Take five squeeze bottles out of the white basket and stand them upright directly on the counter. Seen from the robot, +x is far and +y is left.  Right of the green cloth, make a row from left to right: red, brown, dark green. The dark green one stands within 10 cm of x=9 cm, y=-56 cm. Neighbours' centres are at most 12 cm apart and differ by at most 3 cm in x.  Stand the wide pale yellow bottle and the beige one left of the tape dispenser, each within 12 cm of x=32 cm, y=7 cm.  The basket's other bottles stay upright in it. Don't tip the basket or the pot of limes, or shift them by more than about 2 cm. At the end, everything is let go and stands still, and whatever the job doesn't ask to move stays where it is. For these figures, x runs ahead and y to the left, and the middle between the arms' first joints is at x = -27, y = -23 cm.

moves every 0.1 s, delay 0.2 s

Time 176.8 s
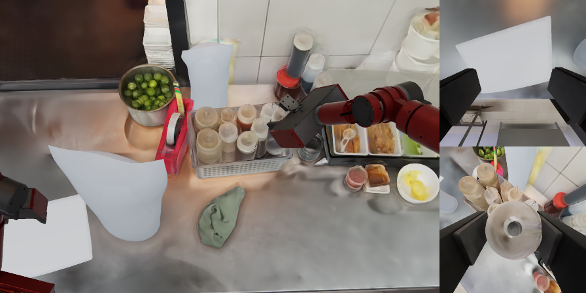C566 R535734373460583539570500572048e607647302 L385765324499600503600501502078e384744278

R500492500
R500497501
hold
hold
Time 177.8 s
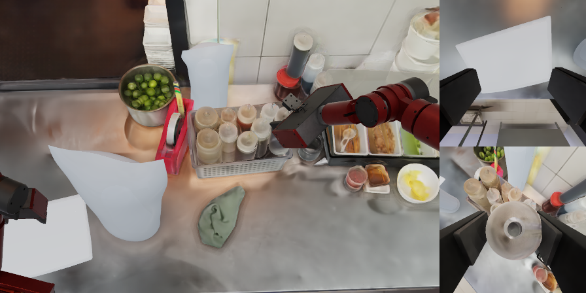C566 R537731368463584540572499569048e609641297 L385765324499600503600501502078e384744278

R520502456499506501490e511475475
R517502457499506502490e510478476
R513502463499505502490e508483480
R508500476e505490487
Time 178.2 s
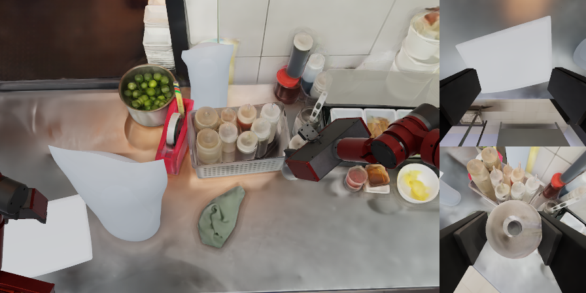C566 R545733350466584543578500562048e613632289 L385765324499600503600501502078e384744278

R503499491e502496494
hold
hold
hold
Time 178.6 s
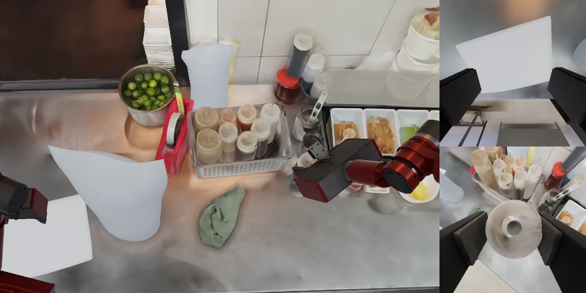C566 R547733344466584543579501561048e615629286 L385765324499600503600501502078e384744278

hold
R510506501e507504501
R533522502500501500490e521510502
R559540497501503500490e534518502
R574551487501504500490e542523499
R573551476500504500490e544525496
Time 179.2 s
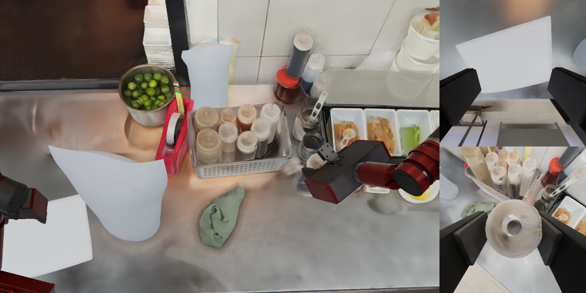C566 R560742345466583545580500560048e622633286 L385765324499600503600501502078e384744278

R561544471499504500490e539523493
R544531476499504499490e527517494
R517513488e511507497
R503502497
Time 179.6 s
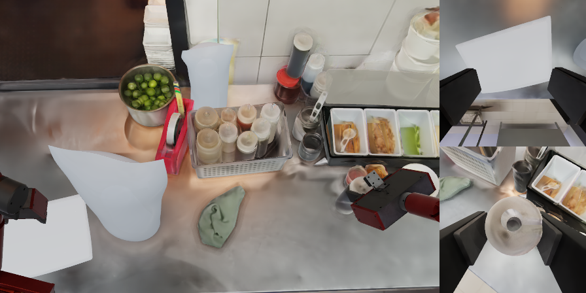C566 R585759336469583547582499557048e635641285 L385765324499600503600501502078e384744278

hold
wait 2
R500505500
R500510500
R500511499
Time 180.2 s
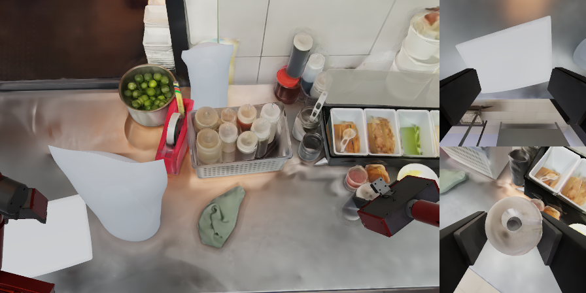C566 R586760335469583547583500556048e637642286 L385765324499600503600501502078e384744278

R500510499
R500508500
R500507500
R500506500
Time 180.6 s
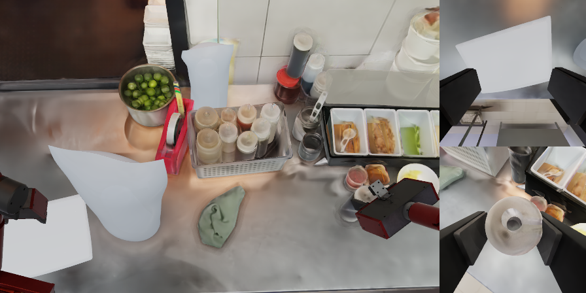C566 R586764335469583547583500556048e636645288 L385765324499600503600501502078e384744278

R500506500
R501503500500500500520
R501501499499500500520
R500500500500500500515
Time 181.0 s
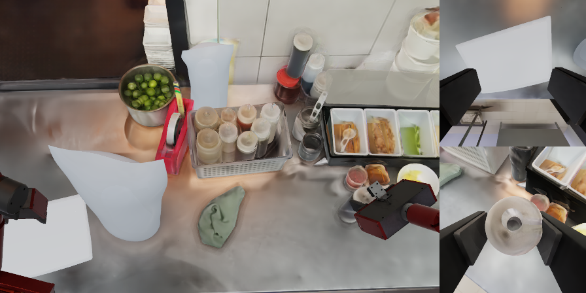C566 R586766335469583547583500556052e635646290 L385765324499600503600501502078e384744278

hold
hold
hold
R500495500
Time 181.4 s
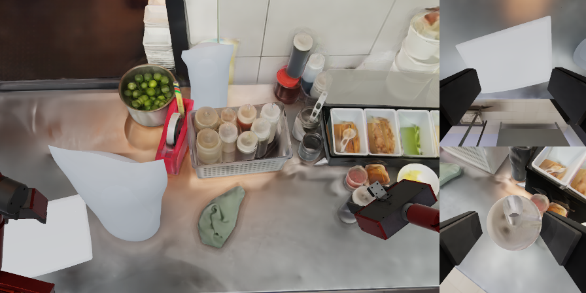C566 R586766336469583547583500556068e636646289 L385765324499600503600501502078e384744278

R500489500
R500486501
R500485501
R500485501
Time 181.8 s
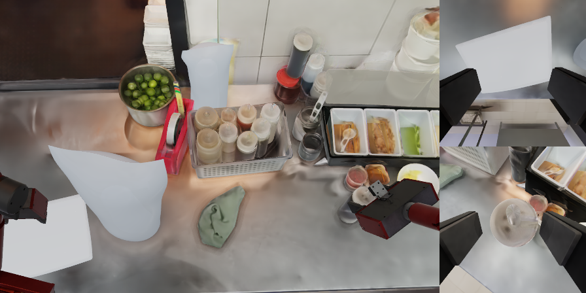C566 R586762335469583546583500556068e636644287 L385765324499600503600501502078e384744278

R500485501
R500485501
R500485501
R500486501
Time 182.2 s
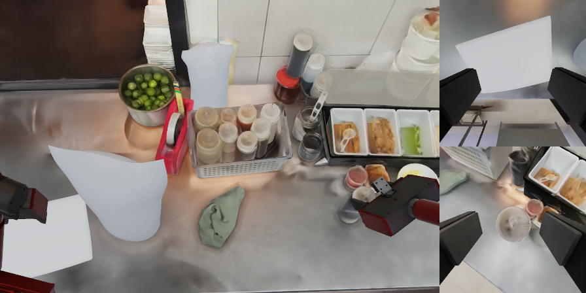C566 R586756335469583546583500556068e638640283 L385765324499600503600501502078e384744278

R500486501
R499486501
R499486501
R500492501
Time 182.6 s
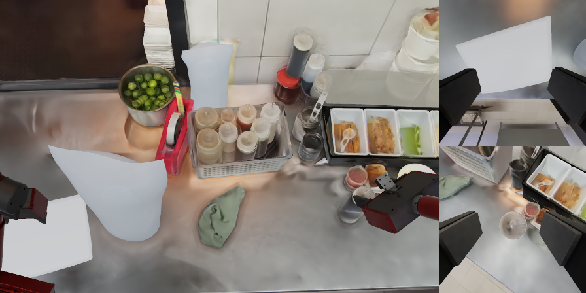C566 R586751335469583546583500556068e640638278 L385765324499600503600501502078e384744278

R500497501
hold
hold
L500496510502500500500e496495505
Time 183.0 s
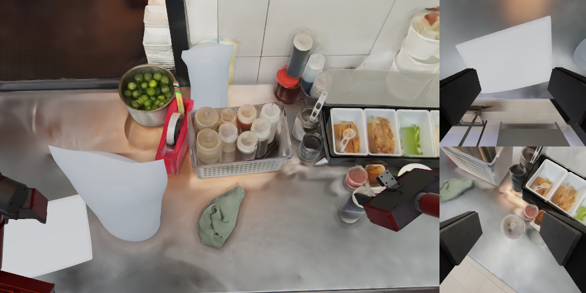C566 R586749335469583547583500556068e641637277 L385765324499600503600501502078e383743280

L500484535506501501500e486480518
L498470558509500502500e474462531
L494459568511497502500e466448535
L488455564510494501500e465442530
L484459550508493499500e471447522
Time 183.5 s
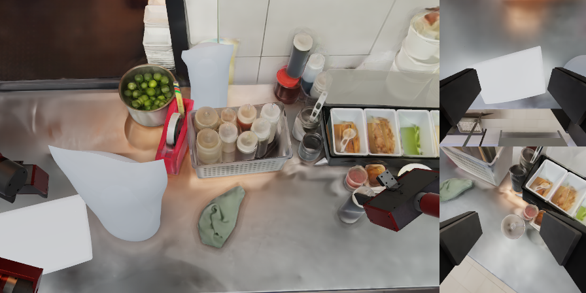C566 R586749335469583547583500556068e641636277 L386755345498599515600502503078e375732287

L486472531505494499500e481465511
L492488512502497500500e492485504
L498497502
hold
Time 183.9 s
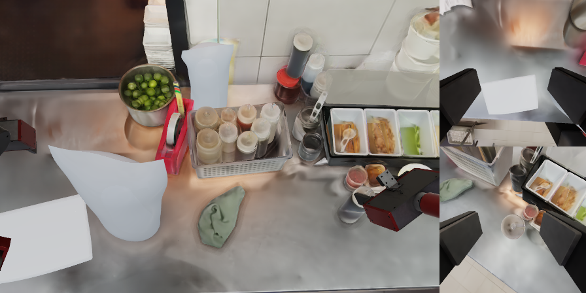C566 R586749335469583547583500556068e641636277 L381743360498598522599500511078e366716294

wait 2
L507502503e504500502
L529506511500502498500e516499507
L560511519500504497500e532496513
L587514524501506496500e547493517
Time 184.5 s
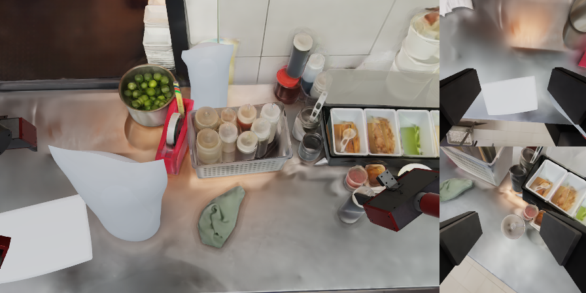C566 R586749335469583547583500556068e641636277 L389745363499597522600498509078e373715297

L607512523503509497500e559488517
L621508518504510498500e568482514
L627501511507511499500e574476509
L625492503510511500500e574472502
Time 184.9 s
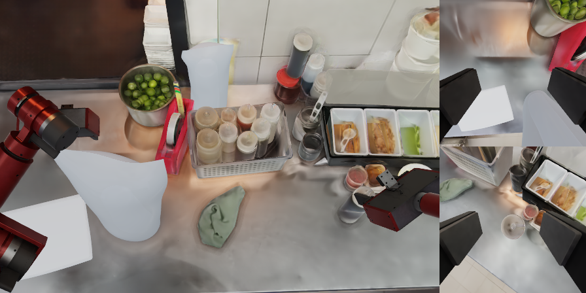C566 R586749335469583547583500556068e641636277 L428750373505596526600495499078e392710302

L617486496511511501500e571469495
L603480491512510501500e564469489
L584478489513509501500e552473486
L562480490511507501500e538479486
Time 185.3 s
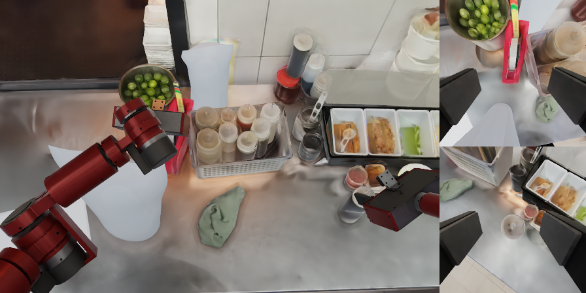C566 R586749335469583547583500556068e641636277 L476746375509591540599497484078e419699302

L536487493506504500500e523487490
L515494497e509494496
L503499500
hold
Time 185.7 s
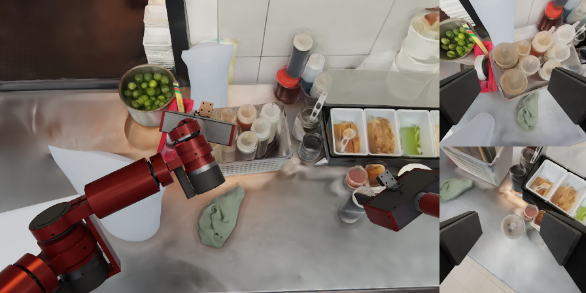C566 R586749335469583547583500556068e641636277 L493740372512587549597500477078e431693299

hold
hold
L499504501500500500492
L498509503500500500491
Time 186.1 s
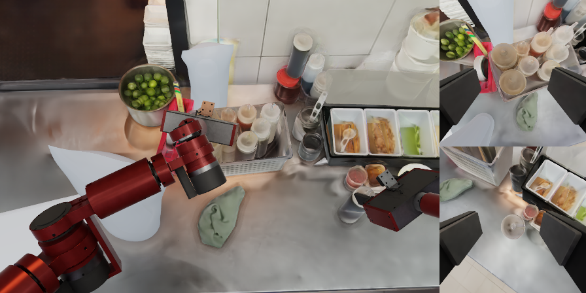C566 R586749335469583547583500556068e641636277 L493740373512587549597500477078e432693299

L498513503
L498514501e504517495
L499514500e505519494
L503516497
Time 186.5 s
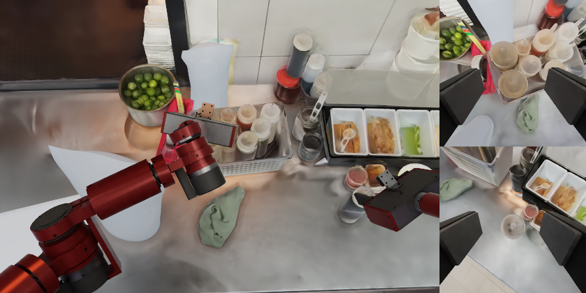C566 R586749335469583547583500556068e641636277 L492744374511586550597501478070e432695298

L500515499
L499515499
L499515500
L500514500
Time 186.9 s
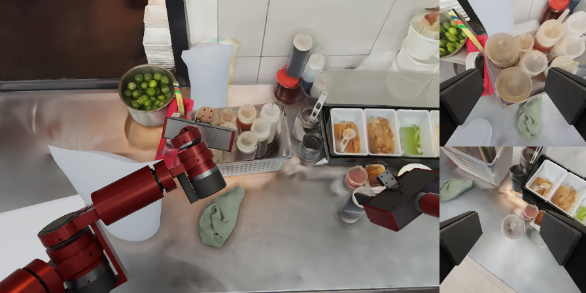C566 R586749335469583547583500556068e641636277 L493750373512587549597500477070e433701297

L499512500e503510495
L499511500e504510495
L502511498
L501510499
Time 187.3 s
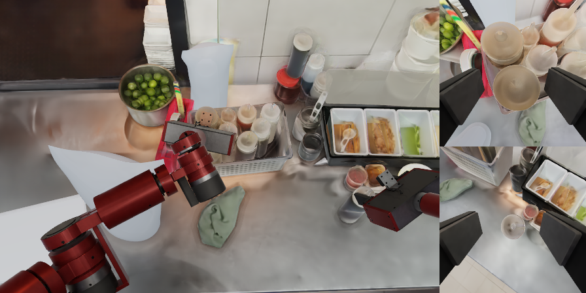C566 R586749335469583547583500556068e641636277 L492755374512587549597500478070e433704296

L500509499
L499509500
L499505500500500500460
L499502500500500500460
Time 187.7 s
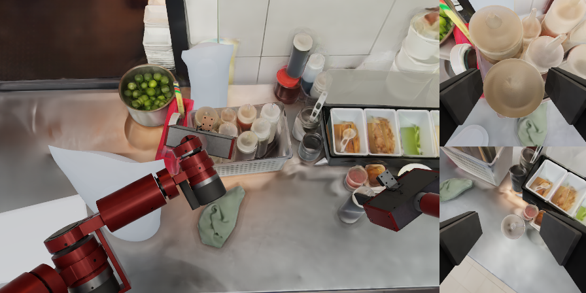C566 R586749335469583547583500556068e641636277 L493759373512587549597499477070e433706295

L500500500500500500460
L500500500500500500460
L500500500500500500460
L499501500500500500460
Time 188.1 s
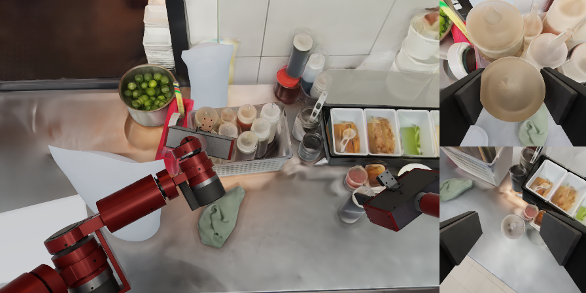C566 R586749335469583547583500556068e641636277 L493759373512587549597500477054e433707295

L500495500
L500489500
L500485501
L501485501
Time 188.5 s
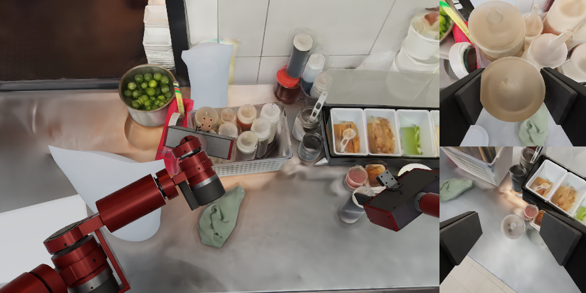C566 R586749335469583547583500556068e641636277 L492758373512587548597500477054e433706295

L501485500
L501485500
L501485501500502500490
L501485500500504500490
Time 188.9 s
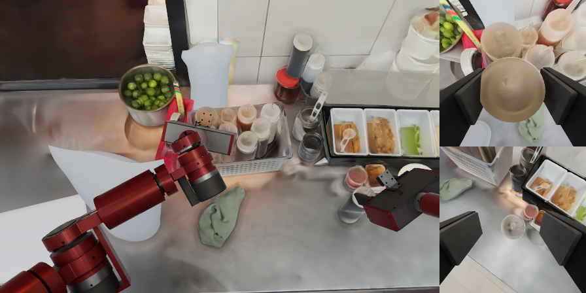C566 R586749335469583547583500556068e641636277 L492752373512587548597500477054e433703296

L500485500501504500490
L499485501501504500490
L500485501500504500490
L500485501500504500490
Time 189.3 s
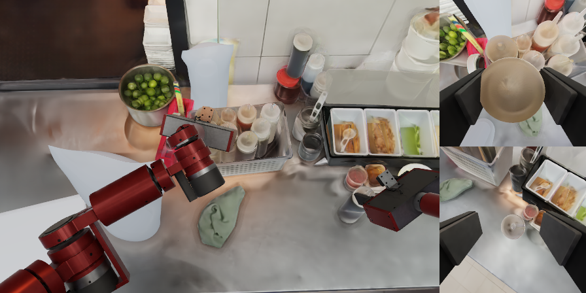C566 R586749335469583547583500556068e641636277 L493746373514587548596500472054e432701297

L500485501500504500490
L500485501500503500490
L500485501501503500490
L500485500501504500490
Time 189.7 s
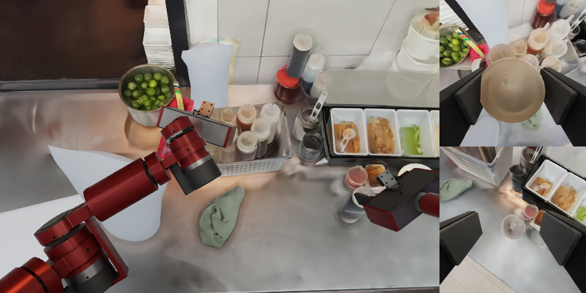C566 R586749335469583547583500556068e641636277 L493739373517587547594500466054e431697298

L499486500500504500490
L500485501500504500490
L500485501500504500490
L500485501500504500490
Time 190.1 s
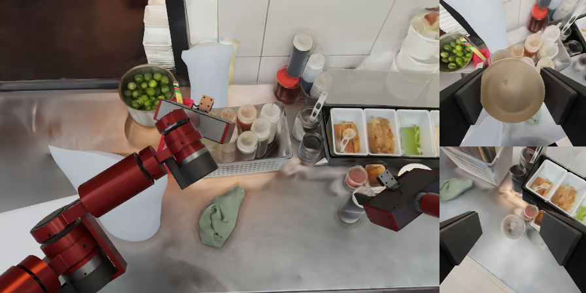C566 R586749335469583547583500556068e641636277 L493734373520587546592500461054e431695299

L500485501501504500490
L500485501501504500490
L499486500500504500490
L499485500500504500490
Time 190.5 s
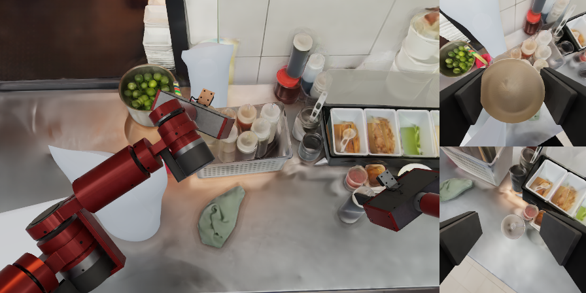C566 R586749335469583547583500556068e641636277 L493728373522587545590500455054e430691299

L500485501500504500490
L500485501500504500490
L500484500501504500490
L500485500501504500490
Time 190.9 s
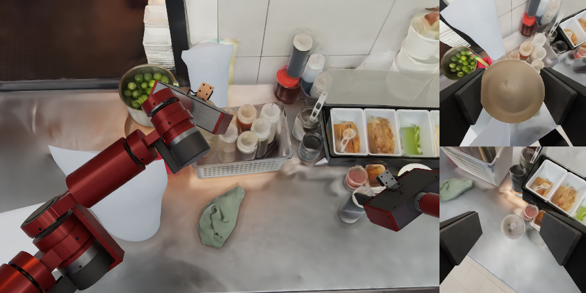C566 R586749335469583547583500556068e641636277 L493722373525587543587500450054e430686299

L500486501500503500490
L500486501500503500490
L501490500
L500497500
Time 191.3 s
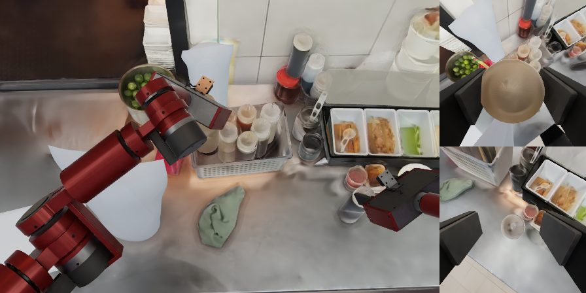C566 R586749335469583547583500556068e641636277 L493717373527587542584500446054e430682299

hold
hold
hold
hold
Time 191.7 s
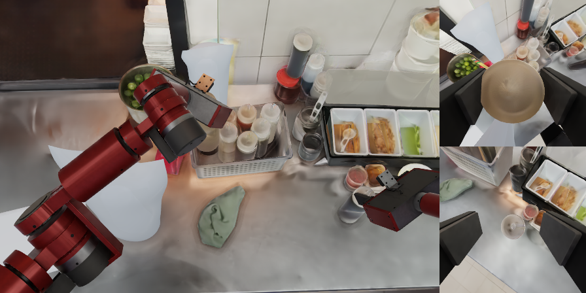C566 R586749335469583547583500556068e641636277 L493716373527587542584500445054e427681300

L488499506e492502504
L455497521499499500490e474507512
L416495535498497500490e453512518
L388490540499496499490e437514519
L379486535502496499490e432514515
L391485524503495499490e439512508
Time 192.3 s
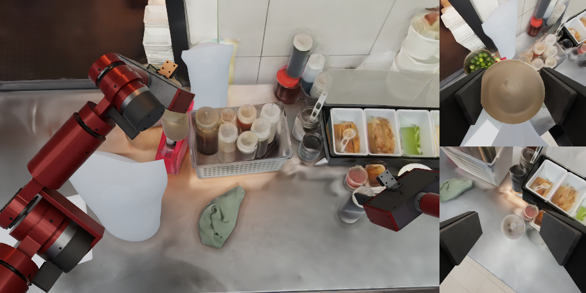C566 R586749335469583547583500556068e641636277 L462713384527587541585499447053e414684304

L427489512502496500490e460506503
L469495504e484502500
L494499501
hold
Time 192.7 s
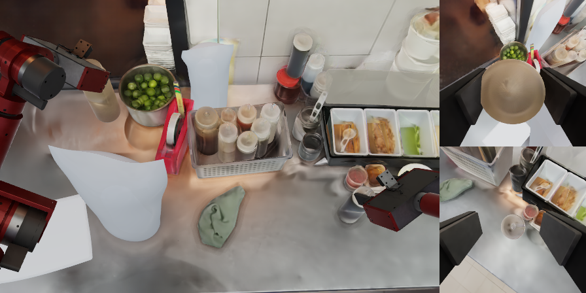C566 R586749335469583547583500556068e641636277 L431709389525586544587500451053e396688306

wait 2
L496512504e497507500
L483545514499502499490e489524498
L466582520498503499490e481542495
L455602517498502500490e477551491
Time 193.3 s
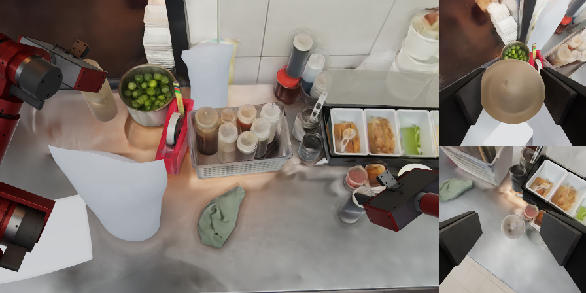C566 R586749335469583547583500556068e641636277 L428716392527586544586500449053e393693305

L454598508e478548488
L466568501498500501490e485532490
L485529498e494512496
L497505499
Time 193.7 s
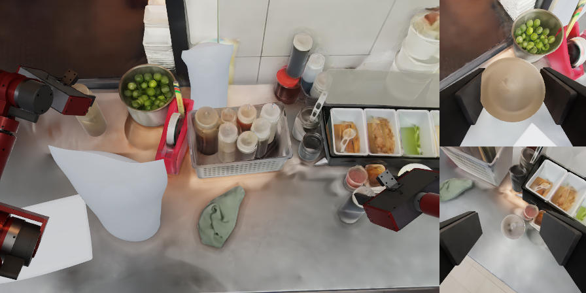C566 R586749335469583547583500556068e641636277 L411753397527587542585499447053e386708302

hold
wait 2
L500505500
L500509500
L500511500
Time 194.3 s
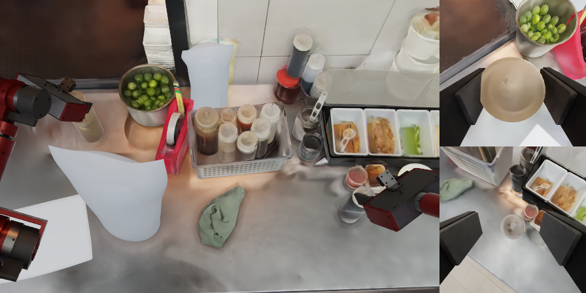C566 R586749335469583547583500556068e641636277 L411754397527586542585499447053e385711302

L500510500
L500508499
L501507499
L501506500
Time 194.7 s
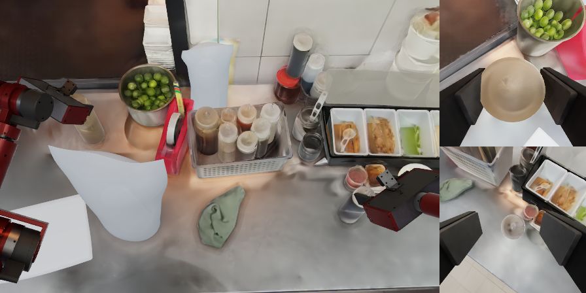C566 R586749335469583547583500556068e641636277 L410758396527587542585499447053e385712301

L500506500
L500503500500500501526
L500501500500500501526
L501500500500500500519
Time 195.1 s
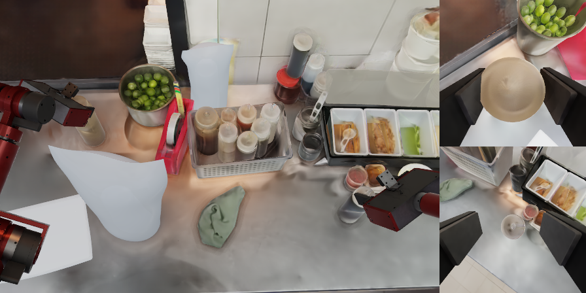C566 R586749335469583547583500556068e641636277 L410760397526587542585500447059e386713301

hold
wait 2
L500495500
L500490500
L500487500
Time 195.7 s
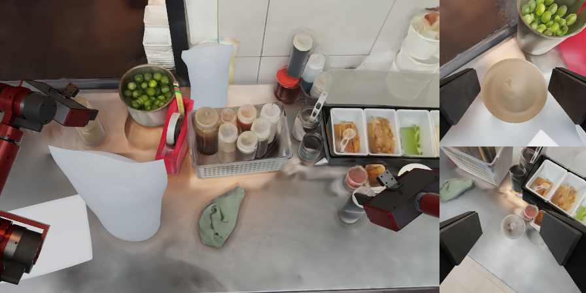C566 R586749335469583547583500556068e641636277 L411760396526587542585500447078e386712301

L500487500
L500487501
L500486501
L499486500
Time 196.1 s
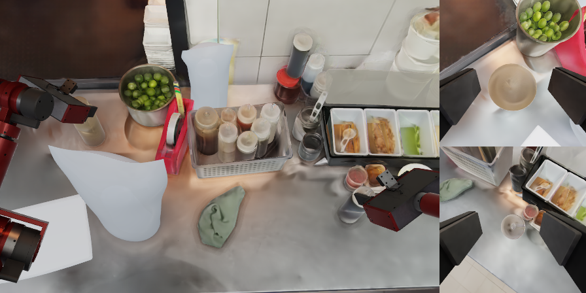C566 R586749335469583547583500556068e641636277 L411754396526587542585500447078e386710302

L499487500
L500487501
L500487501
L500493500
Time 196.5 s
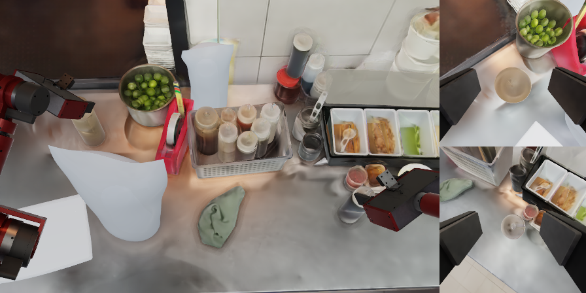C566 R586749335469583547583500556068e641636277 L411749396526587542585500447078e385708302

hold
hold
hold
hold
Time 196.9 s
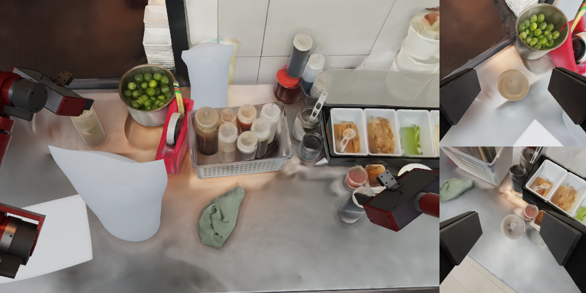C566 R586749335469583547583500556068e640636277 L411747396526587542585500447078e385707303

R501501503e499500501
R503502511500500497500e494500507
R504504523500500494500e486500514
R503505533501499492500e479502521
R498504541501498491500e473504525
R489503548501497491500e466506529
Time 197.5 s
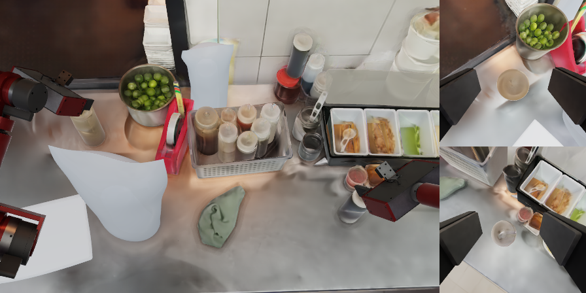C566 R587750345475585547583493556068e634637282 L411747396526587542585500447078e385707303

R478502552502497492500e460509532
R465500553502497493500e455513532
R449499551502496495500e453518531
R435498545502496499500e451521528
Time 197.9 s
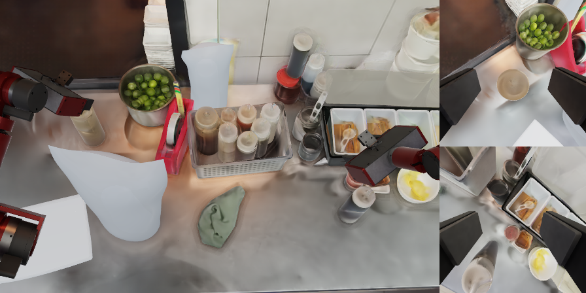C566 R576750369484586549578481559068e616642295 L411747396526587542585500447078e385707303

R424498536501496502500e450523523
R417497527500496504500e451525519
R413497517499496506500e453526515
R415496508497496508500e456525510
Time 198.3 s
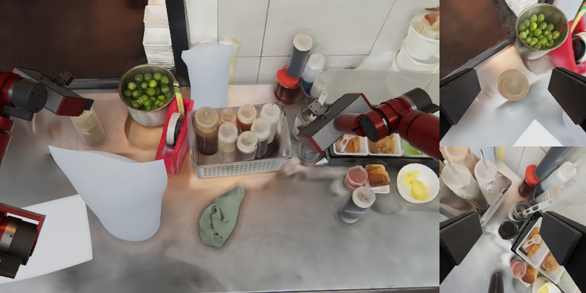C566 R544748383479584549576483562068e596651303 L411747396526587542585500447078e385707303

R421495501497497509500e460523506
R430495496497498509500e466520503
R442495493496498508500e472517501
R458496493497498506500e479512500
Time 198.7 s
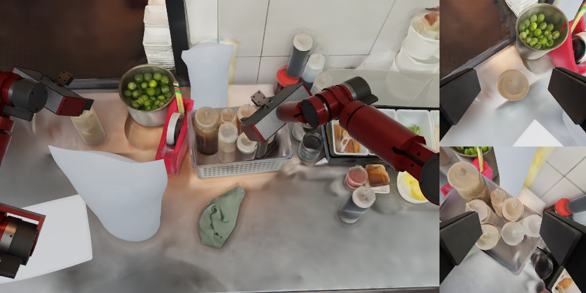C566 R516746383468583545576494565068e583659306 L411747396526587542585500447078e385707303

R476498495499499503500e488507499
R491500498e495503500
R498500499
hold
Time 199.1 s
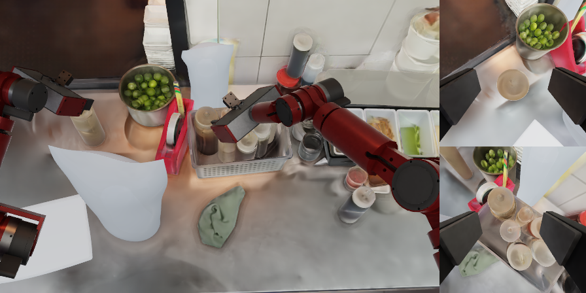C566 R504745381463583542575500567068e576662306 L411747396526587542585500447078e385707303

hold
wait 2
R501505499500500500495
R501510498500500500495
R501514499
